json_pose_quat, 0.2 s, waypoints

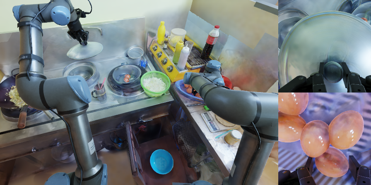R 651 -475 28, -1 0 -100, -20 -98 0, 60. L 772 366 392, 24 -4 -97, -17 -99 0, 30. Camera -72 -43 859, 67 3 -74, 5 -100 0
{"right": {"position": [0.651, -0.475, 0.028], "rotation": [0.001, 0.995, -0.101, -0.003], "gripper": 0.060}, "left": {"position": [0.772, 0.366, 0.392], "rotation": [0.012, 0.989, -0.085, 0.121], "gripper": 0.030}}

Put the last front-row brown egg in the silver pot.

{"right": {"position": [0.651, -0.473, 0.026], "rotation": [0.001, 0.995, -0.101, -0.005]}, "left": {"gripper": 0.000}}
